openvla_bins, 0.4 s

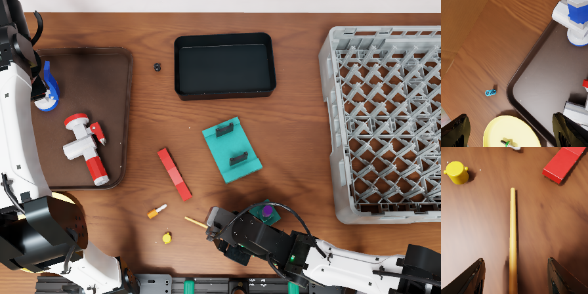R -3 189 842, -64 -3 77, 40 -87 30, 44. L -411 -92 696, -60 18 78, 69 -39 61, 58. Camera 898, 0 -34 -94

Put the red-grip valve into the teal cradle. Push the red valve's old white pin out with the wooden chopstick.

128 128 128 128 128 128 124 127 145 152 143 151 74 163
